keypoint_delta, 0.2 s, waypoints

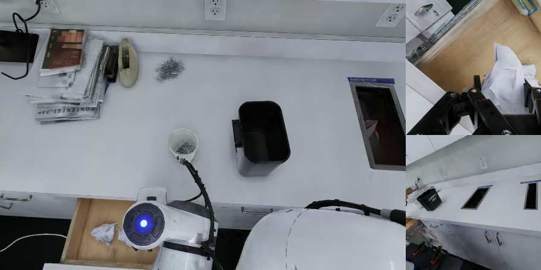R -136 792 103, -10 99 11, -70 1 -72, 47. Camera 792, 0 89 45, 100 0 0

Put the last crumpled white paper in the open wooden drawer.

R482538491473500477525499535
